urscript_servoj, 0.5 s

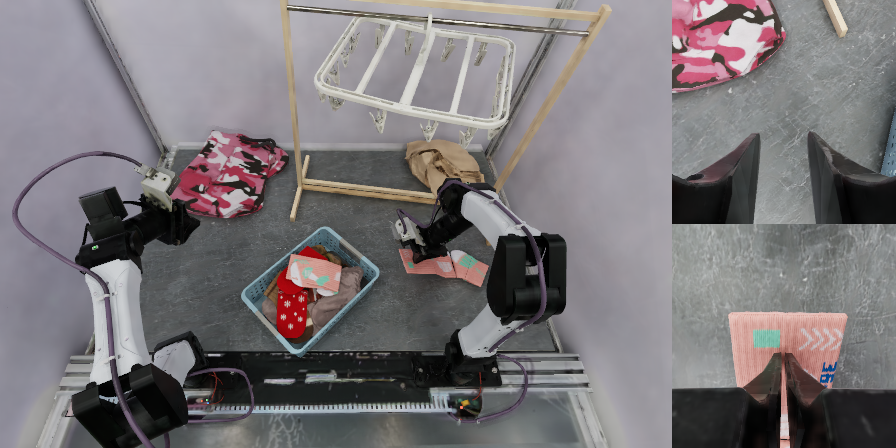R joints 2 92 65 -69 -34 -102, 256 -227 93, -11 56 -82, 97 22 2, 2. L joints 24 53 52 -35 43 27, 278 312 237, 81 -39 -43, -43 -90 1, 32. Camera -193 1 891, 57 -2 -82, -1 -100 2
servoj([0.0338, 1.6019, 1.1384, -1.2034, -0.5916, -1.7847]) # right
rq_move(248) # right
servoj([0.4229, 0.9230, 0.9043, -0.6151, 0.7519, 0.4705]) # left
rq_move(160) # left

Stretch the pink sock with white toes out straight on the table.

servoj([-0.1227, 1.2597, 1.1069, -1.1458, -0.8336, -1.5105]) # right
rq_move(255) # right
rq_move(162) # left
